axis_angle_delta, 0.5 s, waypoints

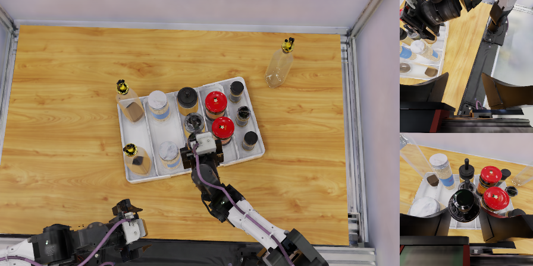R 327 -76 143, 91 25 -33, 26 -96 0, 64. L 76 59 224, 27 -82 -51, -95 -31 0, 90. Camera 17 -92 1465, 25 1 -97, 3 -100 0

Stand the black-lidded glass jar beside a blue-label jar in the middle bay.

right position: -0.8 -0.5 -6.4; rotation: -0.70 0.67 0.24 2.3; gripper: 5.2
left position: 0.0 0.0 0.0; rotation: -0.96 -0.28 0.08 0.1; gripper: 9.0
